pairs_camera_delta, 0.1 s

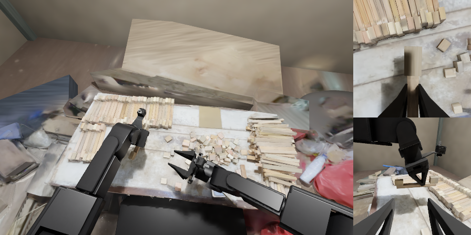R -9 148 569, -91 -37 20, 42 -78 46, 47. L -151 84 671, 10 19 98, 95 28 -16, 15. Base. Camera 756, 1 -51 -86

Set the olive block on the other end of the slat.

R: position x=+6 y=-1 z=-2 rotation rx=-0.3 ry=-0.2 rz=+0.0 grip=+1 | L: position x=-19 y=+3 z=+11 rotation rx=+0.1 ry=-0.9 rz=-2.4 grip=-15 | base forward=+0 left=+0 turn_left=+0.0
